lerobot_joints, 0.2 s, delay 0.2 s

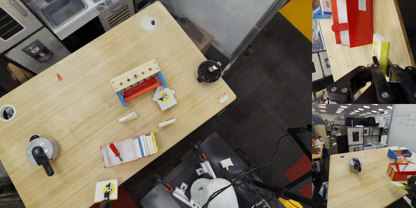R joints 56 5 12 -137 -59 113 48, 327 342 100, 67 -41 -62, -53 32 -79, 13. Camera 368 15 1044, 14 -12 -98, -66 -75 0
{"j1.pos": 56.5, "j2.pos": 4.5, "j3.pos": 12.1, "j4.pos": -137.0, "j5.pos": -58.8, "j6.pos": 112.6, "j7.pos": 47.5, "grip.pos": 16}

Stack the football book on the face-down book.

{"j1.pos": 56.4, "j2.pos": 3.5, "j3.pos": 12.1, "j4.pos": -138.0, "j5.pos": -58.9, "j6.pos": 112.6, "j7.pos": 47.3, "grip.pos": 0}
